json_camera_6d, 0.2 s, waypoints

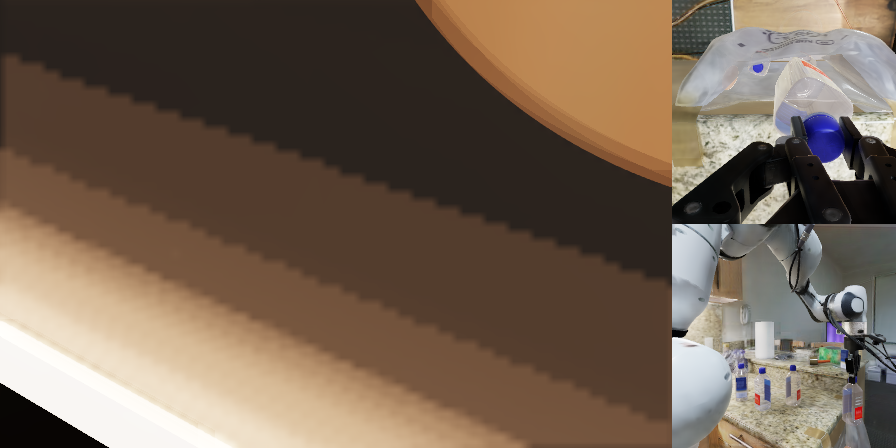R -27 -279 1274, 2 78 62, 86 31 -42, 30. Camera 741, 0 -78 -63
{"arm": {"position": [-0.027, -0.279, 1.274], "rotation": [0.515, -0.541, 0.665, 0.857, 0.306, -0.415], "gripper": 0.030}}

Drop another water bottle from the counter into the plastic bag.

{"arm": {"position": [-0.027, -0.240, 1.305], "rotation": [0.511, -0.544, 0.665, 0.860, 0.323, -0.396], "gripper": 0.001}}
